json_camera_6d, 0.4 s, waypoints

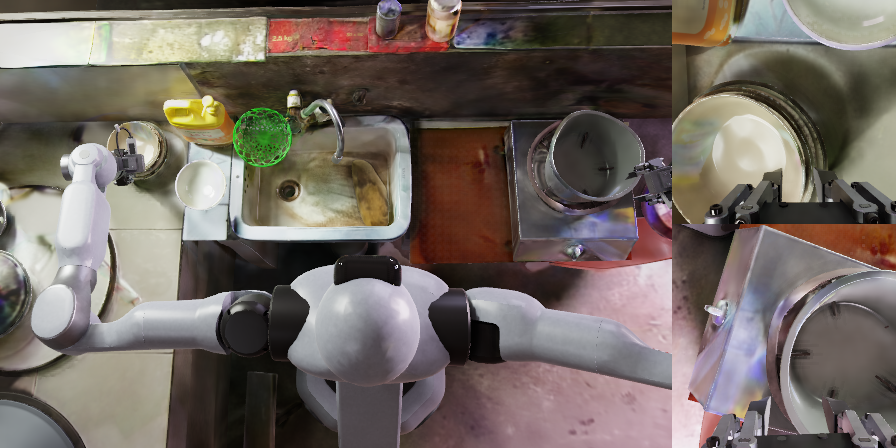R 656 -80 1203, 0 7 100, -32 -94 7, 43. L -547 -150 1472, -6 -7 100, 7 99 8, 26. Camera 1487, -6 -21 -98
{"right": {"position": [0.656, -0.080, 1.203], "rotation": [-0.946, 0.322, -0.023, -0.323, -0.944, 0.069], "gripper": 0.043}, "left": {"position": [-0.547, -0.150, 1.472], "rotation": [0.996, -0.073, 0.058, 0.068, 0.995, 0.079], "gripper": 0.026}}

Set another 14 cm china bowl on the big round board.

{"right": {"position": [0.656, -0.080, 1.203], "rotation": [-0.947, 0.322, -0.024, -0.322, -0.944, 0.069], "gripper": 0.044}, "left": {"position": [-0.551, -0.147, 1.487], "rotation": [0.995, -0.076, 0.060, 0.071, 0.995, 0.069], "gripper": 0.026}}
